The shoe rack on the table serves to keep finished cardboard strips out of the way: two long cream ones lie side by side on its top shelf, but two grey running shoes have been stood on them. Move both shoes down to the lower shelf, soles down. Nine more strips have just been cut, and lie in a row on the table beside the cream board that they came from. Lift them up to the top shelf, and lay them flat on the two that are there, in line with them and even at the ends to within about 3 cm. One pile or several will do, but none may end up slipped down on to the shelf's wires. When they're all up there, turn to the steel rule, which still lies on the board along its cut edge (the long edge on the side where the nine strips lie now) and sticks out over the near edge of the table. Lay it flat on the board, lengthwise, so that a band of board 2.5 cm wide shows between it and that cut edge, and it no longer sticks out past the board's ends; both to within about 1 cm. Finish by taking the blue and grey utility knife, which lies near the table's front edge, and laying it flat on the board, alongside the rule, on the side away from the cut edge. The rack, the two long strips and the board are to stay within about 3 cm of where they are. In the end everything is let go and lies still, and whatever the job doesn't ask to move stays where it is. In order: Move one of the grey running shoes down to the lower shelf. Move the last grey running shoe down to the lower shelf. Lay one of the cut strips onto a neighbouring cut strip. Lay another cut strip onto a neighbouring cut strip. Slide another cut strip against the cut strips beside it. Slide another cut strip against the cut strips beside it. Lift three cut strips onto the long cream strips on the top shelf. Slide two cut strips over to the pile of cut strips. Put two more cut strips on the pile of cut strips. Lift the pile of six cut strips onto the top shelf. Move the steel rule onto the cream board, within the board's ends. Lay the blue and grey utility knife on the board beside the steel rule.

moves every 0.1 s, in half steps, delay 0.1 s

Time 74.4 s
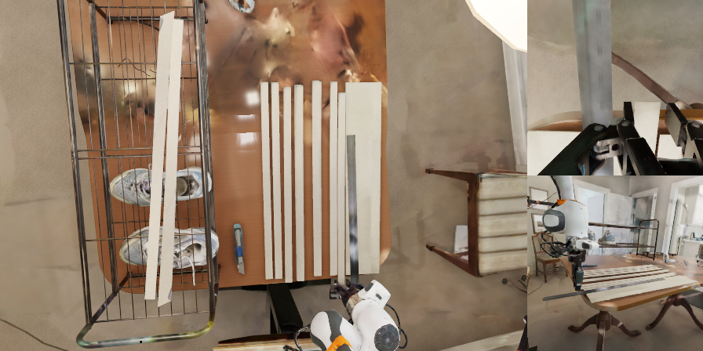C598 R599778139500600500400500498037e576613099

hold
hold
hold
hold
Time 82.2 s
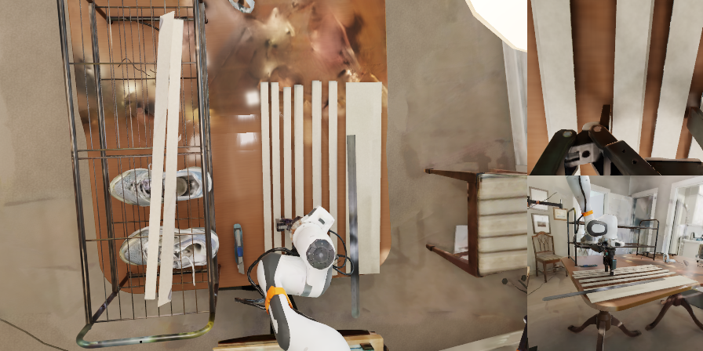C598 R557780195500600504400500497074e552629118

R503490499498500499460
R501490498498502499460
R499490497499502502460
R501496494497502501460
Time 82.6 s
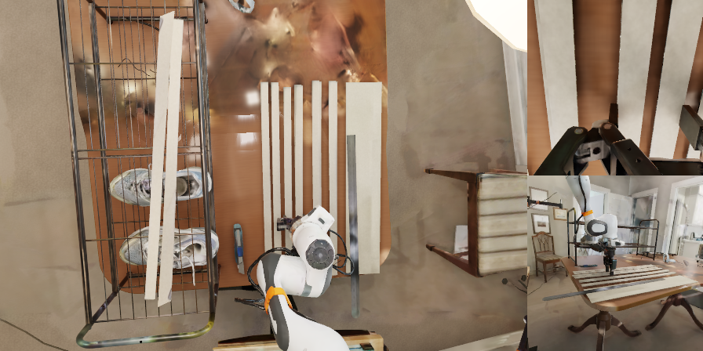C598 R556779196500600505400501496051e552628117

R505492492497504501460
R506488490497504501460
R506474490497504501460
R502458489497502501460
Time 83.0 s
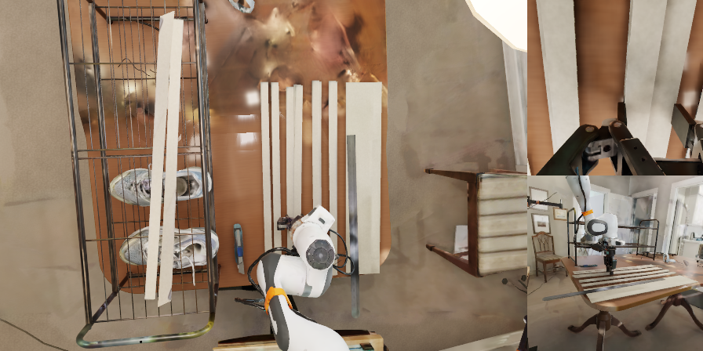C598 R557779197501600505400501496048e552628117

R489416495
R476378501
R451354514498506503490
R431346523500508504490
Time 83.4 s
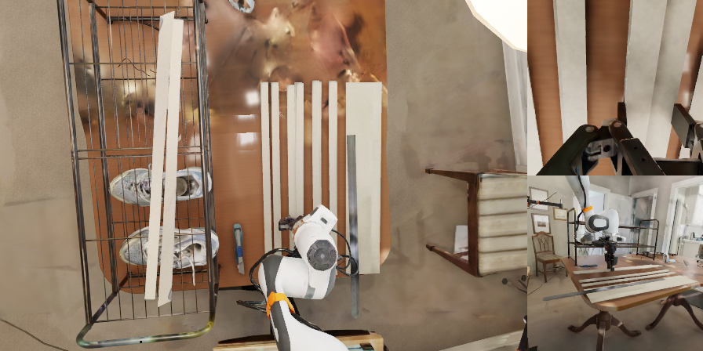C598 R557771198502600504400502495048e552624113

R422350531500510504490
R419358535498510503490
R423364537499510502490
R425368540499510502490
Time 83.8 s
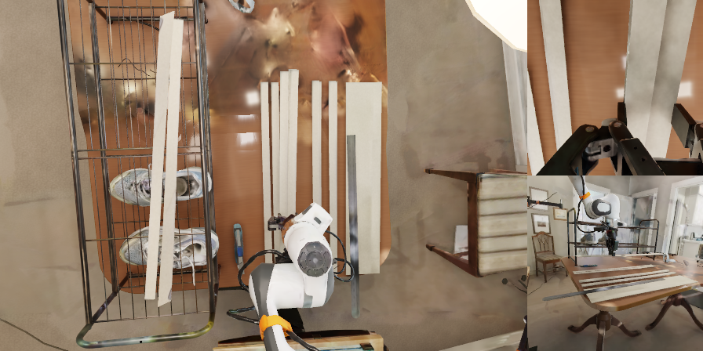C598 R545750204501600505400501498048e551617104

R424370542499510502490
R426370543497510501490
R425368545498510499490
R426368546498510499490
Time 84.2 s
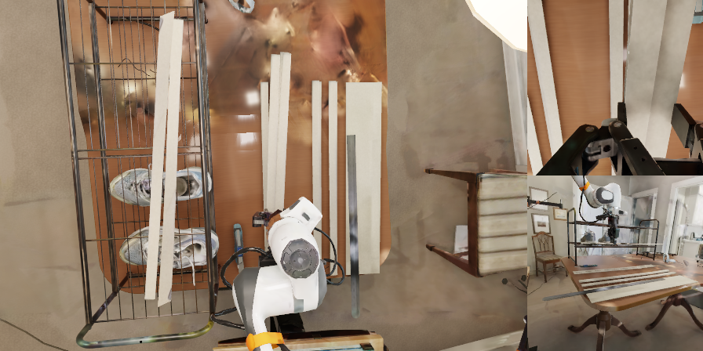C598 R534732211500600505400500501048e550615101

R425368548498510499490
R425370548498510499490
R421374547498508499490
R416380544498508499490
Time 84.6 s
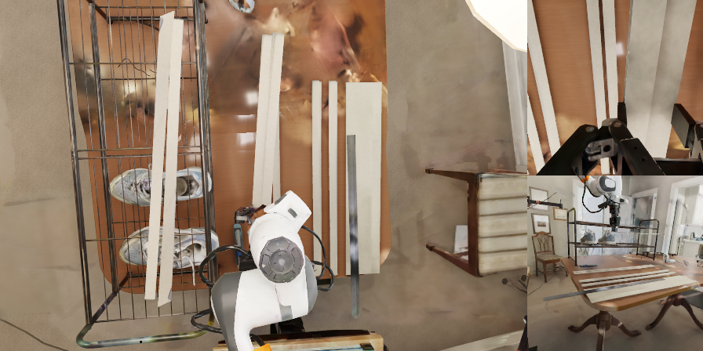C598 R522712217500600505400500504048e548615100

R408388534499506497490
R400390525
R393392516
R390392509
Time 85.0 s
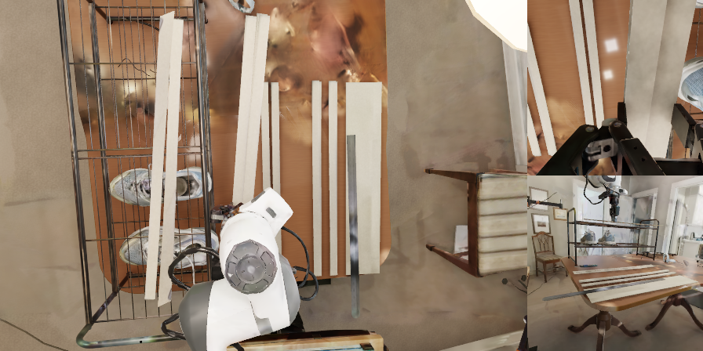C598 R507693221500600506400500505048e544618102

R423424511
R456456510
R484482511
R496494510
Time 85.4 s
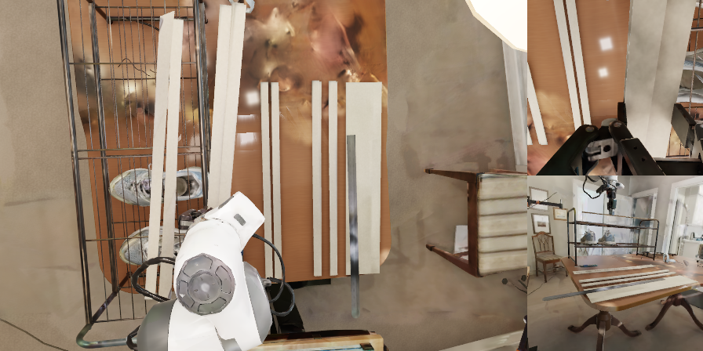C598 R497684221501600506400501505048e540621105

R500494507
R502490504
R501490503
R499492502
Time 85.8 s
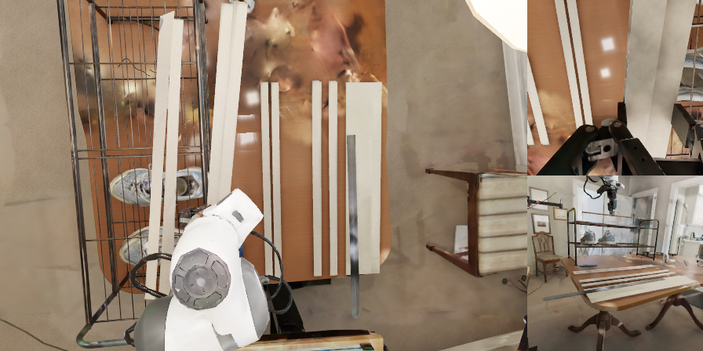C598 R498684222502600506400501507048e540622106

R496496500
hold
R497502498
hold
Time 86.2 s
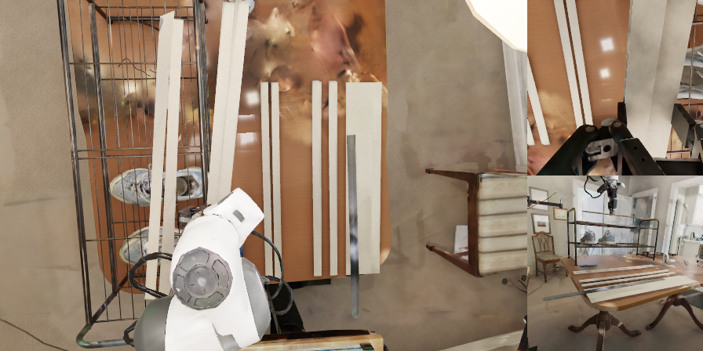C598 R497683222501600505400501507048e540623107

hold
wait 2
R473504495
R444508488
R418510484
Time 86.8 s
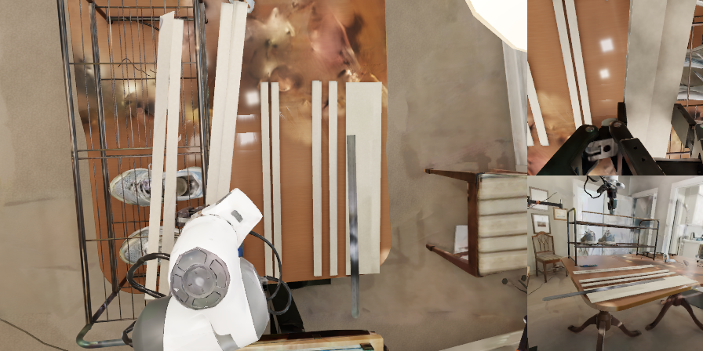C598 R496683221501600505400501507048e539623107

R432508488
R426510489
R424510490501498498490
R413510488
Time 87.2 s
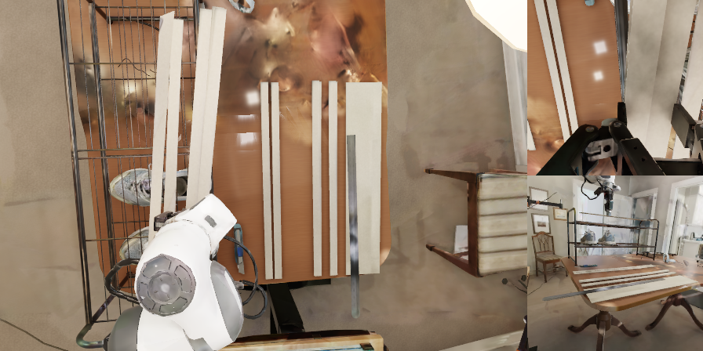C598 R485685219500600505400500507047e536626108

R432506493
R427506492
R423508492
R410508489
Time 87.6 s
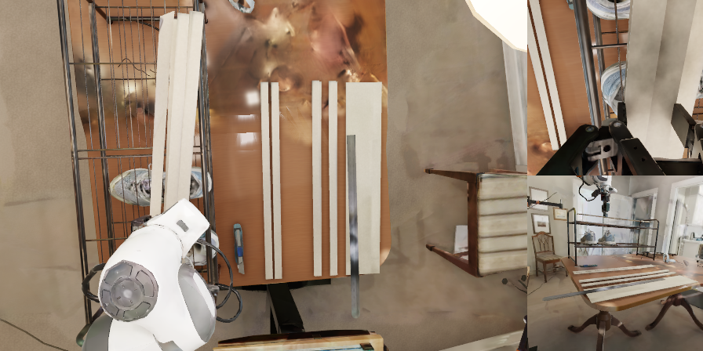C598 R474686217500600505400500506047e532630109

R427508492
R452522505
R478536517
R491542522
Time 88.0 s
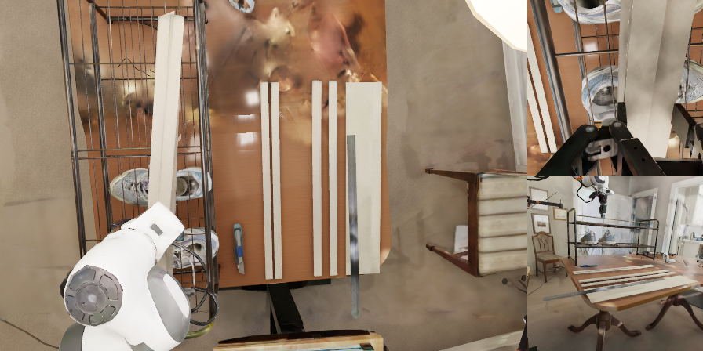C598 R465689216501600505400501506047e527635112

R494544525
R492538524
R491530522
R488522519
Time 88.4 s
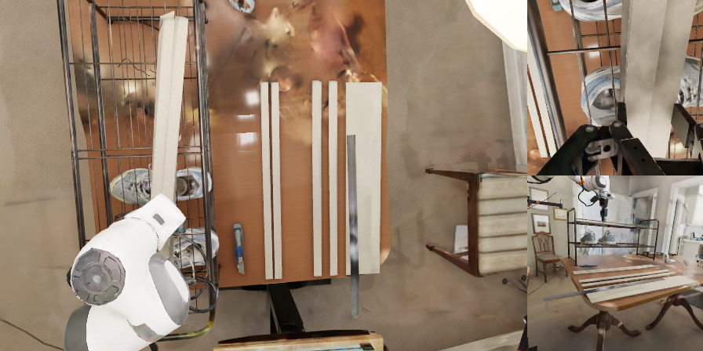C598 R466695218503600504400502507047e526638114

R489516514502496504490
R488508511502496504490
R489506510502496504490
R487504509502496504518
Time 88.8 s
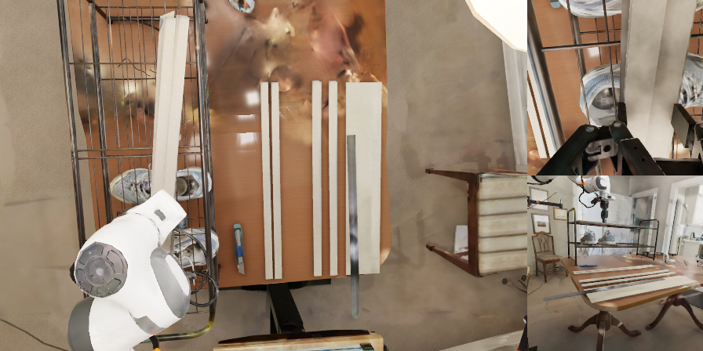C598 R466698219503600504400502507047e526639114

R489504507502496504518
R489502507502496504518
R489502507502496504513
R489488498
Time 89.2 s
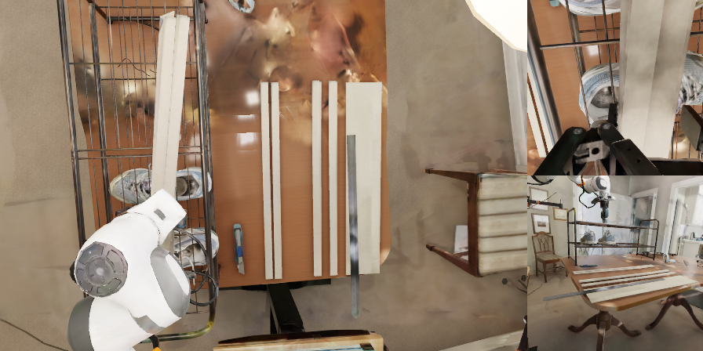C598 R465698220502600505400502507064e526640115

R490474489
R509454482
R528436475
R560446476
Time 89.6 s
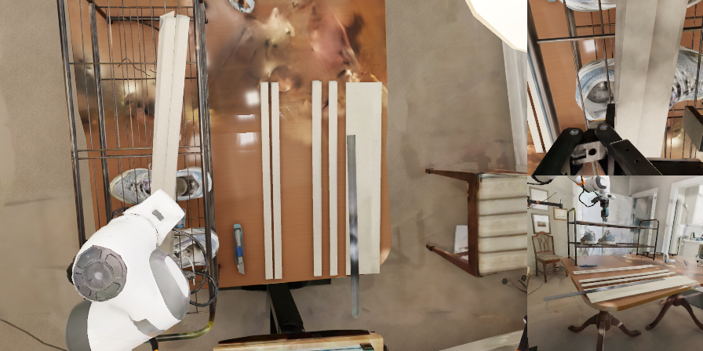C598 R464695220501600506400500506066e527639114

R588462480
R608482482494500499500
R589496482
R588500484
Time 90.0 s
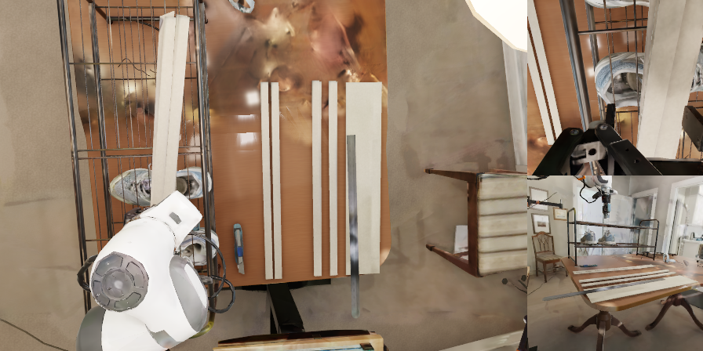C598 R474688221501600507400500506066e531633112

R588502484
R597500485
R577500482
R581500480
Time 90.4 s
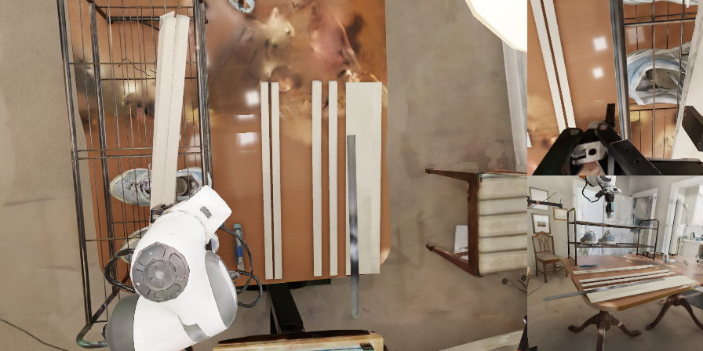C598 R486689223501600506400501506066e535628110

R585502480
R596504482
R604516480
R605526476
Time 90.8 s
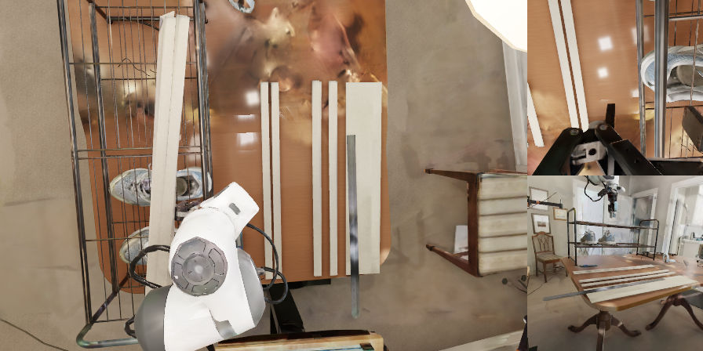C598 R498689224501600506400500507066e540624108

R596534471
R587546462497496501500
R581556457
R579562453
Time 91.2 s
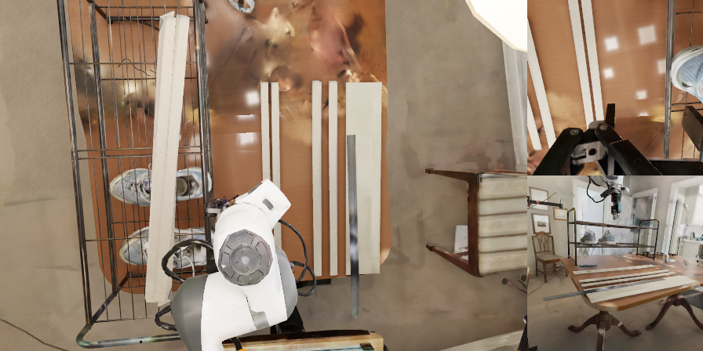C598 R511694224501600505400500506066e544620106

R558546456
R559546454497496501500
R562550454
R571560455
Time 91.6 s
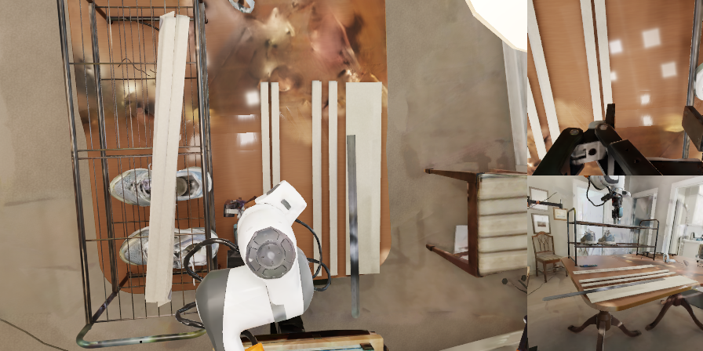C598 R520703222500600504400500505066e548618104

R557546458
R558548456498496499479
R559550454498494499479
R567558453499494502482
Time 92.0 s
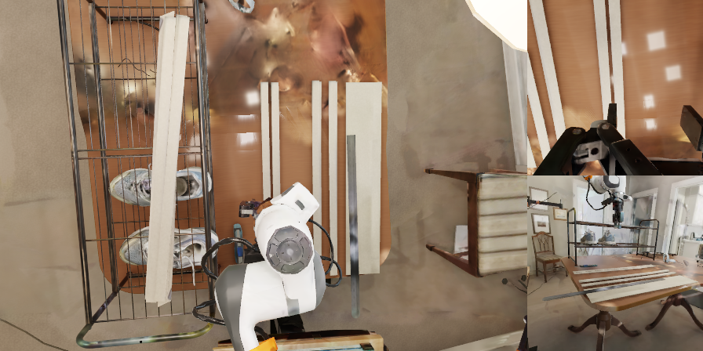C598 R527710220501600504400501505058e550617103

R557546458499496502492
R560548457
R559550454
R563558452499496502500
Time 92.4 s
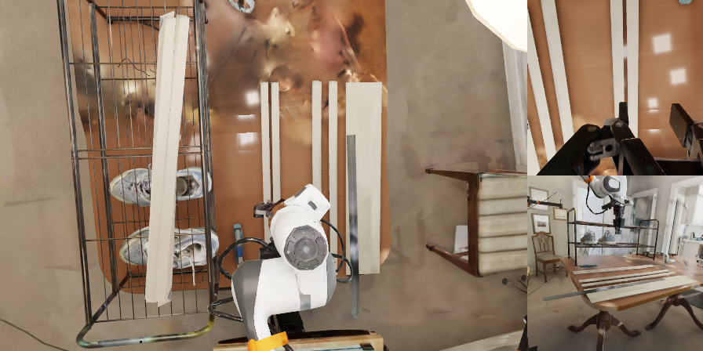C598 R536719218501600504400501503045e551616102

R549544455
R551546456
R553550457
R561558455498498503500
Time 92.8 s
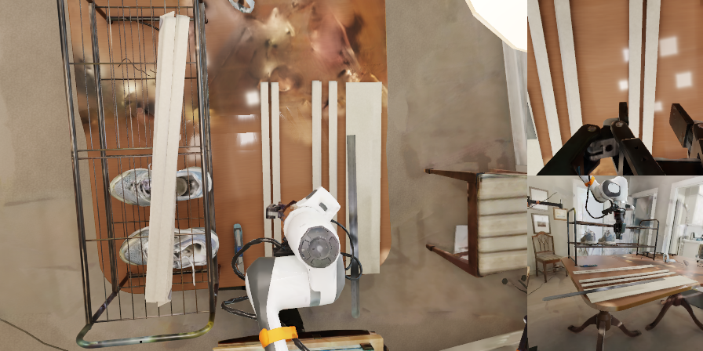C598 R544727216502600503400502502045e553616103

R547546459
R550548461
R551554464
R559566462498496503500
